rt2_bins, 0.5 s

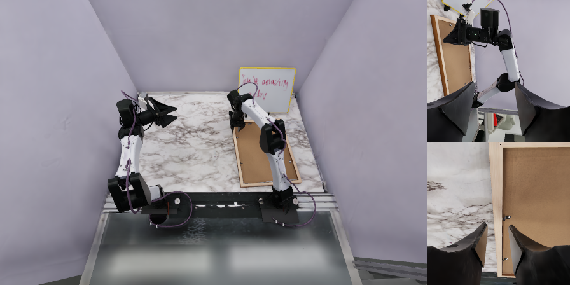R 412 -100 65, 14 5 -99, 5 -100 -4, 33. L 328 214 326, 61 -78 -12, 2 -13 99, 59. Camera -187 38 959, 49 -1 -87, 0 -100 1

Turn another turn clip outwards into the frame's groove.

0 130 76 128 127 121 121 176 128 128 128 128 128 128 79
